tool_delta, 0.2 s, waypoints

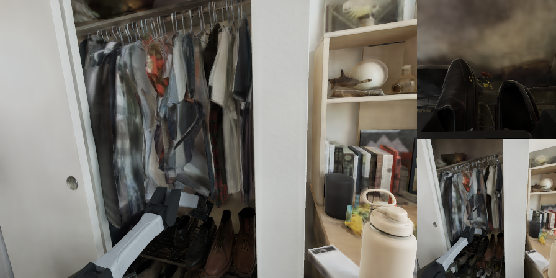R -84 617 993, 2 63 78, 90 33 -30, 41. Camera 492, -1 18 98, 100 6 0

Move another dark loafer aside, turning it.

R538497482501508498499
